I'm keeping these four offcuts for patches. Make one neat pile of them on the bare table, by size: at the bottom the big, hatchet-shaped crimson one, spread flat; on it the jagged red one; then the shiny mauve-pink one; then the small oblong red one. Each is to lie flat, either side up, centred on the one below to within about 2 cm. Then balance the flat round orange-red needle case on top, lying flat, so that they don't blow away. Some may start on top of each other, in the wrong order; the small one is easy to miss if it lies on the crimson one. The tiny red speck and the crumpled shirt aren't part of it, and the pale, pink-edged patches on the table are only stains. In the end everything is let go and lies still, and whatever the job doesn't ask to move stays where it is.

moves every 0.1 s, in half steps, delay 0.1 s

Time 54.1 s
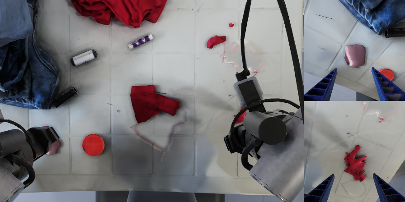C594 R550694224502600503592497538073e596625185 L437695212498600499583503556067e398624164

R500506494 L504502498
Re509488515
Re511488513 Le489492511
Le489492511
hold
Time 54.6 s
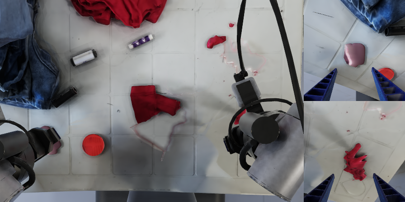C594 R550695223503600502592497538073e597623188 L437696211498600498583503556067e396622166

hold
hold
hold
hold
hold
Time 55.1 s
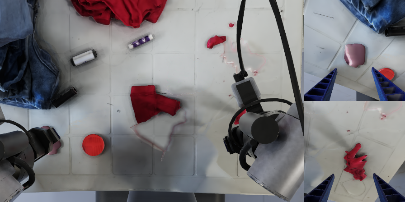C594 R550695223503600502592497538073e597623188 L437696212498600499583503556067e396622166

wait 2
R504528496
R511556491
R509554487
R505538492e502498504
R498524498e503494510
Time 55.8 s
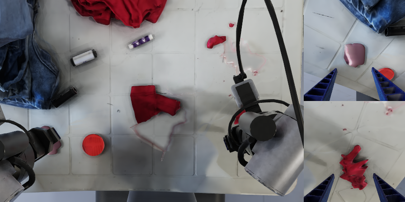C594 R551704222502600502592497538073e597624186 L438696211498600498583503556067e396622167

R502516500
R500508502500500500467
R500502502500500500467
R498500502500500500480
R498500502500500500484
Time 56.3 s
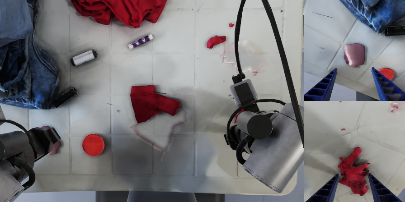C594 R552706222503600501592497538055e598623187 L438696211498600498583503556067e396622167

R496500500500500500485
R498500500500500500485
hold
R500482500
R500464500
R487446507
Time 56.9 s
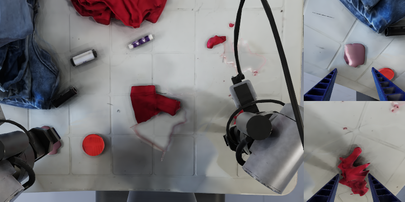C594 R551703221503600501592497538054e598623188 L438696211498600498583503556067e396622167

R473436510e501486540
R477460510e502486532
R496488506
hold
hold
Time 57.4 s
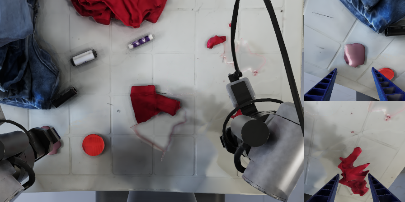C594 R548695223503600501592497538054e597622194 L438696211498600498583503556067e396622167

hold
R475496506
R447492512
R431492517
R431494517500500502490e459500559
R435494515e463490563
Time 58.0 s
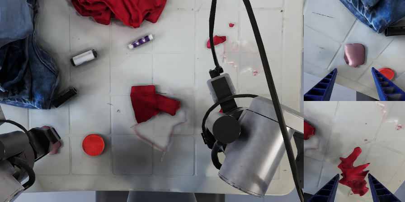C594 R533693225502600501593498537054e587625201 L438696211498600498583503556067e396622167

R438496519
R433500515
R435502515500500502490
R434506517e452486548
R433508517e450480554
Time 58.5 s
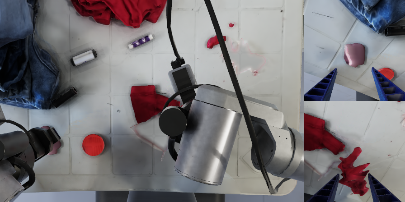C594 R516694229501600500593499537054e573625212 L438696211498600498583503556067e396622167

R438508519
R439516515
R437522515500500502490
R451518512e458484527
R463524511e466480527
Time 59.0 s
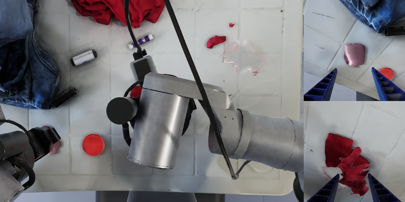C594 R501698232499600500593501538054e562623218 L438696211498600498583503556067e396622167

R465532513
R478530504
R496522502
R502514500
R500510498e499492510
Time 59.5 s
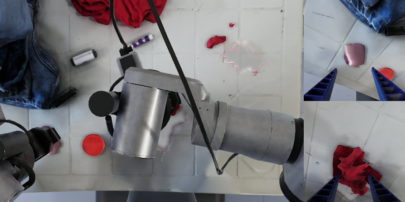C594 R497704233500600500593500538054e556621221 L438696211498600498583503556067e396622167

R498506500500500500517e501490510
R502502504500500500517
R500500500500500500512
hold
hold
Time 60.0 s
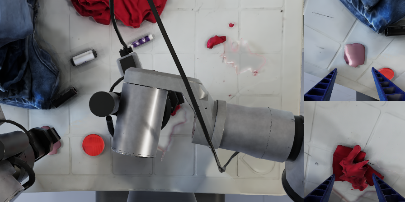C594 R497704233500600500593500538070e557620222 L438696211498600498583503556067e396622167

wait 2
R500480500
R500460500
R512446503
R526442502
R518464503e525476518
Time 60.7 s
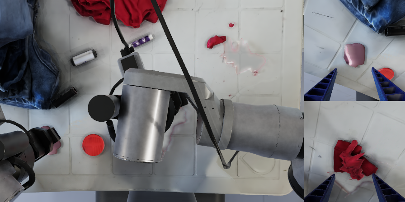C594 R500694233500600500593500538070e559618224 L438696211498600498583503556067e396622167

R502488502e509484513
hold
hold
hold
hold
R523494508500492500465 L496528502
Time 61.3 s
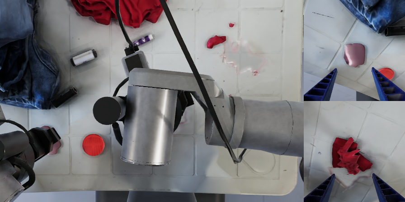C594 R500693233500600501593500538070e563615226 L438696211498600498583503556067e396622166

R545486514500482500465 L494554504
R559486521500476500478 L494548496
R560488523500474502500 L498532494
R564490523500476500500e558464506 L500524496e497500510
R564492523500476500500e554464504 L500518496e495498512
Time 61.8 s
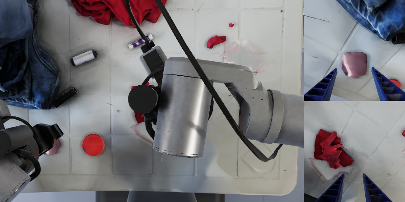C594 R515690238500600500583500556035e574610226 L437705212498600499583502556067e397623166

R566494523502474500500 L498512500
R565494521500476500500 L500510500
R565496517500476500500 L500504500498502500464
R567498521500476500500 L500502500498502500464
R565498519498476500500 L502502500500500500478
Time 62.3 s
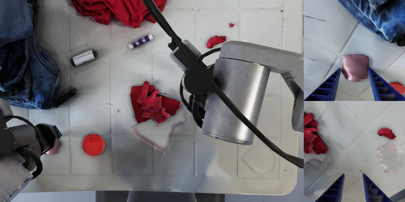C594 R533689244500600500566500575035e587602225 L437707212498600498583503555049e396623167

R567498519500476500500 L502502500500500500483
R569498521500476500500 L502502500500500500484
R555500516500482500500 L502502500500500500484
R551500516500484500500
R555498514500480500500
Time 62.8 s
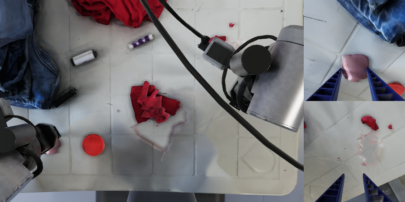C594 R549688250499600500547500588035e597596221 L437707212498600498583503555048e396622168

R537498511500488498500
R512500503e505506492 L500484500e489490507
Re500510496 L502468500e483484509
L500474502
L506480502
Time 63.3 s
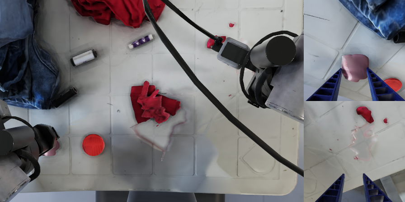C594 R553688251500600500544500590035e600595219 L437703212498600498583503555048e395621169

L508478505
L512478507
L510482507
L508486505e488488519
L506488504e486486521
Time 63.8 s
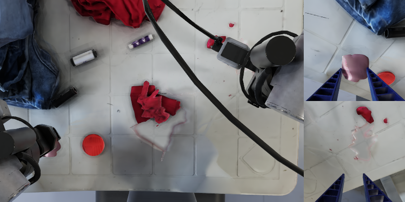C594 R553688251500600500544500590035e600595219 L439698213498600498583503556048e394621171

L506490502
L506490500
L506490500
L504492502e489488517
L504496502e489488515
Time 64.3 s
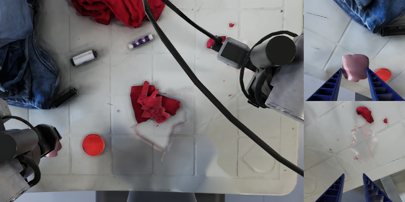C594 R553688251500600500544500590035e600595219 L440696213498600498583503556048e393619174

hold
hold
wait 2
L521494508500510500490
L543488515502520500490
L558488523502526498490
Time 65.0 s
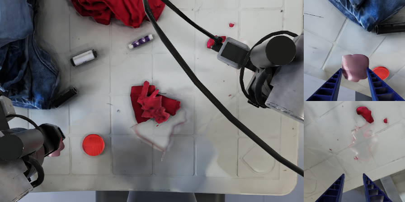C594 R553688251500600500544500590035e600595219 L444695215497600498587503550048e394620180

L564490523500528498490e531512571
L549492518500522500490e519500566
L549494520500524500490
L559496521500528500490
L549498520500522500490
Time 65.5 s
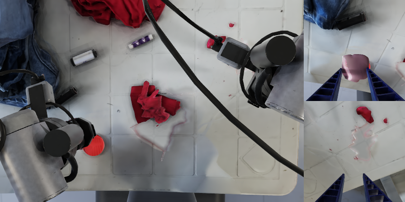C594 R553688251500600500544500590035e600595219 L460693220499600499596502528048e402623195

L547500520500522500490e529492562
L559500521500526500490e536486573
L549500520502522500490
L549504518500522500490
L558506523500528500490
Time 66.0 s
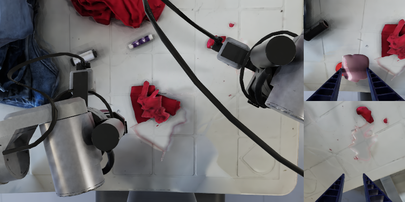C594 R553688251500600500544500590035e600595219 L473693224499600499600501507048e413622208

L549504520500522500490e540482553
L547508518500520500490e538476551
L552512524502528500490
L547508518500522500490
L545514517500520502490
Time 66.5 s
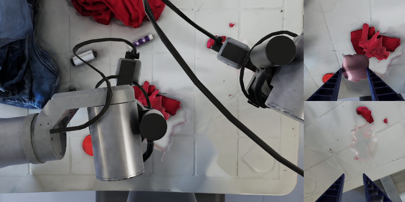C594 R553688251500600500544500590035e600595219 L487694229500600500599500485048e425620219

L554524522500526500490
L535516515500516500490e536486525
L519518510500512502490e525486520
L525526514500518500490
L519526508500510500490
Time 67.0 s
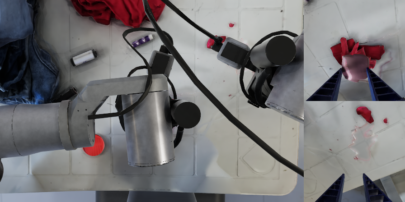C594 R553688251500600500544500590035e600595219 L497700233501600500594499467048e434619223

L502522502
L498516500
L498510498
L498506498500500500517
L498504498500500500517
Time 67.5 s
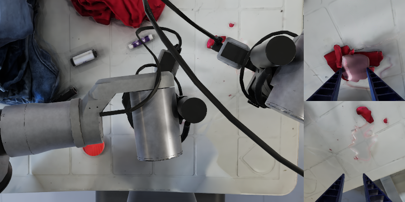C594 R553688251500600500544500590035e600595219 L498703233500600500594500467051e437620223

L498502498498500500513
hold
hold
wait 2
L500480500
L500460500
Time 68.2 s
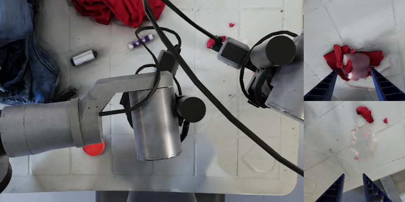C594 R553688251500600500544500590035e600595219 L497702233500600499594500467064e436619223

L490444503
L476440502
L484462503
L498488502e495486510
Le499490508
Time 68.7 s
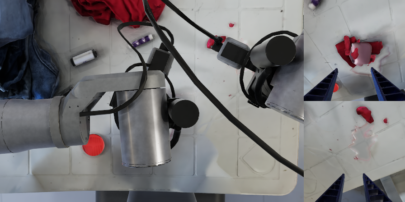C594 R553688251500600500544500590035e600595219 L494692233501600499594499467064e431616225

hold
hold
hold
R494498506500492500500 L479490490
R487496511500484500500 L459482483
R483496515500480500500 L444484478
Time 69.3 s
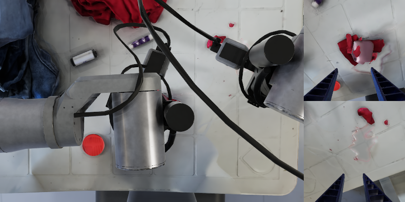C594 R551688252500600500539500592035e599595220 L489690232500600500594500467064e427614225

R481498517500478500500 L440484475
R481498517500478500500 L436486475e435474491
R483500517500478500500 L438488475e437470489
R483502517500478500500 L436490475
R481502517500478500500 L438490471
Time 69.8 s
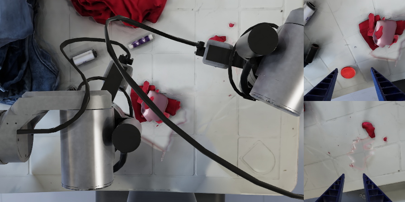C594 R547688256500600500519500598035e594596224 L473687226500600500594500467064e410608221

R481504519500478500500 L436492473
R481504519500476500500 L436492475
R483504517500478500500 L438492475
R481506519500476500500 L438492475
R479506518500474500500 L436492475
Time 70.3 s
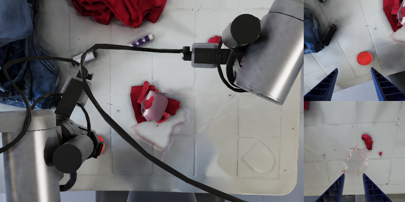C594 R541689261500600500494500600035e589596227 L454685219500600499594500467064e394600212

R483504517500480500500 L447492480
R483506517500478500500 L455494481
R481508519500476500500 L459494485
R483506515500480500500 L465496485
R485506515500480500500 L485498493
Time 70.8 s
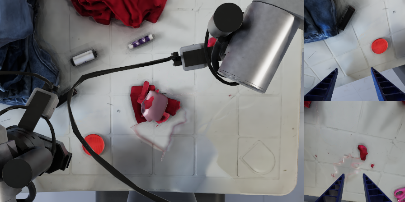C594 R537691265500600500475500597035e584597230 L443683215500600499594500467064e386593205

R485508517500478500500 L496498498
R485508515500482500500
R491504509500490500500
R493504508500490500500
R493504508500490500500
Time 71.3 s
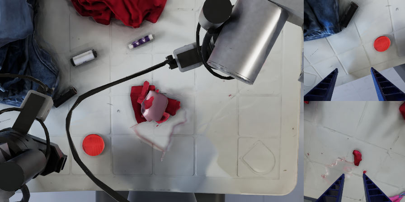C594 R533693268500600500460500592035e580598232 L443683215500600499594500467064e384591203

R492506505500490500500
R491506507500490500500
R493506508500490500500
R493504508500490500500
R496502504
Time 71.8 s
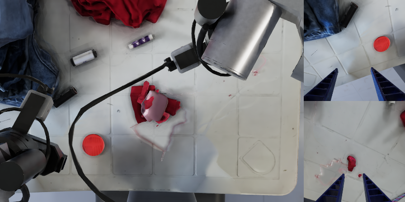C594 R532694269500600499452500588035e578598232 L443683215500600499594499467064e384591203

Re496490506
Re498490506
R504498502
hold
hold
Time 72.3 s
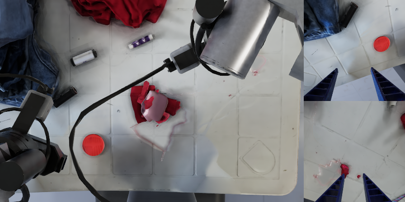C594 R532694269500600499452500588035e578597232 L443683215500600499594499467064e384591203

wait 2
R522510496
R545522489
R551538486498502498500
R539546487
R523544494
